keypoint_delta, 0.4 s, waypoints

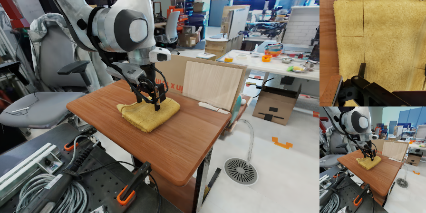R -61 319 486, 0 100 -1, -76 1 65, 88. Camera 345, -3 55 83, 100 6 0

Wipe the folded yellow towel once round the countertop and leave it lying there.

R497400497500501500498501498
